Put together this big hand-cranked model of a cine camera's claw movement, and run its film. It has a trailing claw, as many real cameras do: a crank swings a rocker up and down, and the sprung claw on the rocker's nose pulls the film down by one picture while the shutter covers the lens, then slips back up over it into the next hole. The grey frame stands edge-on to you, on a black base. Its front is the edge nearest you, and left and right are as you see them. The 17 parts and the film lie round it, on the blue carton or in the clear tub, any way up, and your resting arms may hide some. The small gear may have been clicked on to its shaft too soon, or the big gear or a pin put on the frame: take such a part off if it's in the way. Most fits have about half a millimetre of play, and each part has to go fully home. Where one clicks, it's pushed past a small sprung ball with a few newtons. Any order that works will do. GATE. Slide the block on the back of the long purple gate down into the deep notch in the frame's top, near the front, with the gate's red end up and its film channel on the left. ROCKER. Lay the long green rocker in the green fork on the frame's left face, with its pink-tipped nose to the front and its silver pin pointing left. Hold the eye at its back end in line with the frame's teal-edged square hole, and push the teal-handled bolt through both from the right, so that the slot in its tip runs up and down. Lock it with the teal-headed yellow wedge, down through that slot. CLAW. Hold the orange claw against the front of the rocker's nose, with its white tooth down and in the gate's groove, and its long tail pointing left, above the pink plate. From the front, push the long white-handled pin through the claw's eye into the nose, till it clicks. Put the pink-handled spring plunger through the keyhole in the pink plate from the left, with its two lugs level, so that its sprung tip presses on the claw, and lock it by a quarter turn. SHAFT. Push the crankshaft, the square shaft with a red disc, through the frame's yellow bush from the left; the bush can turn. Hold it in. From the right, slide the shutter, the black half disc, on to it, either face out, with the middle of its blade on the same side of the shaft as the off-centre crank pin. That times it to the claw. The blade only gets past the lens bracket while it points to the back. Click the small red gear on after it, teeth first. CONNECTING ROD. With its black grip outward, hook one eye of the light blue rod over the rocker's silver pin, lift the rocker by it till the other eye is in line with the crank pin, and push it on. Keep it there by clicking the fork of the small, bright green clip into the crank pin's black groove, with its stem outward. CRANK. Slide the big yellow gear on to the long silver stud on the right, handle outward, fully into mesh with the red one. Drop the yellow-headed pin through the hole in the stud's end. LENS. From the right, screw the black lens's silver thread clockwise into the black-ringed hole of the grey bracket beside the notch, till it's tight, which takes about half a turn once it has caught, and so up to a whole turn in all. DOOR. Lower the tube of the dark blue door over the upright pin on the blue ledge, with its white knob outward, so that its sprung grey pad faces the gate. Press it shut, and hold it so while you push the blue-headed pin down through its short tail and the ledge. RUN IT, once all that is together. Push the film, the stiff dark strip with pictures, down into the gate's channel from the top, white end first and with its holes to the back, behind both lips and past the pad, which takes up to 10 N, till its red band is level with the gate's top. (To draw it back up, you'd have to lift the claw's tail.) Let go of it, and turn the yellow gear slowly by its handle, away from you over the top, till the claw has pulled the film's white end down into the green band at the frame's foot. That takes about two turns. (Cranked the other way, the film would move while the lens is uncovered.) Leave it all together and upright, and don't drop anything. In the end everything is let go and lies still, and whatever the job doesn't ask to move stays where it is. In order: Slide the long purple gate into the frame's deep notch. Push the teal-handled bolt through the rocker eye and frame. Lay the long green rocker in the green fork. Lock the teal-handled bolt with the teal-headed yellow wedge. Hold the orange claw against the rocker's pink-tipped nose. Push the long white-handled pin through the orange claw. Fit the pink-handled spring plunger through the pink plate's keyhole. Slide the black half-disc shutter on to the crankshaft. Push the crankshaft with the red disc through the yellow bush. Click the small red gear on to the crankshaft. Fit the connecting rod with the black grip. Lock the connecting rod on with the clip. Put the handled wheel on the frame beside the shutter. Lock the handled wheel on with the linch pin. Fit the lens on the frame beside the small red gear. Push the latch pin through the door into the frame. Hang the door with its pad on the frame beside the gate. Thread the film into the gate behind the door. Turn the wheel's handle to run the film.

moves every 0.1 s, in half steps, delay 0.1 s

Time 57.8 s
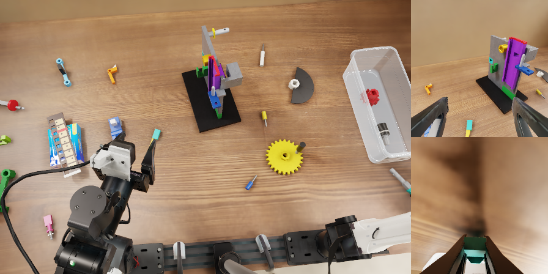C569 R635721296481589541416508446017 L465660312527515595596499473064

R496502498
R496502500
R496502500
R496502500
R496500500
R496500500
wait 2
R498482500 L479504511493492512500
R498464500 L459506524485484523500
R507438490502496494490 L448508529478482533495
R523414479505496484490 L451508527476486535495
R539416480505494478490 L465504518483492527495
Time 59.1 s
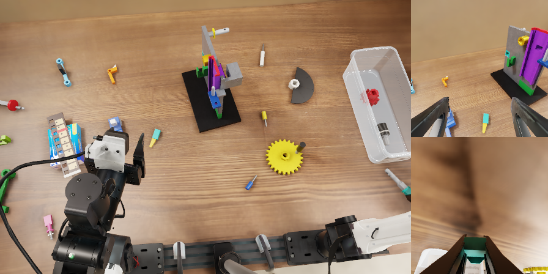C569 R630716294475589539417502444017 L456662316512528595598509485059

R548418466510488470490 L469502516483494525495
R542420454510482468490 L467504516481494523495
R539416444512478465490 L461504520481494523500
R543410442512472461490 L455508520479494523495
